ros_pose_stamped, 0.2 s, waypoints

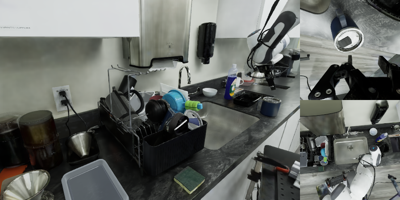R 202 -623 185, -40 -34 -85, 17 -94 29, 61. Camera 246 554 446, 55 -76 -35, -81 -59 -1
pose: {position: {x: 0.2023, y: -0.6227, z: 0.1846}, orientation: {x: 0.961, y: 0.051, z: -0.215, w: 0.164}}
gripper: {position: 0.0612}

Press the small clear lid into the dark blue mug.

pose: {position: {x: 0.1968, y: -0.6069, z: 0.1940}, orientation: {x: 0.963, y: 0.056, z: -0.217, w: 0.147}}
gripper: {position: 0.0701}
